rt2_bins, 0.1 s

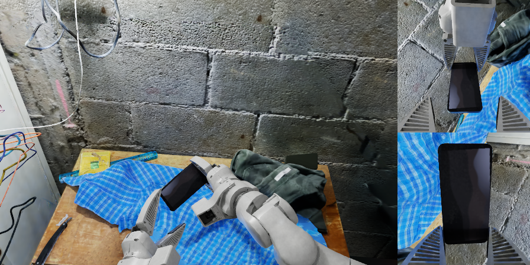R 623 11 188, 76 42 -49, 25 51 82, 73. L 492 83 186, 96 -23 -17, -27 -54 -80, 104. Camera -12 -16 917, 73 5 -68, 8 -100 2

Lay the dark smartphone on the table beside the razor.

0 128 128 128 128 128 128 185 128 128 128 128 128 128 32
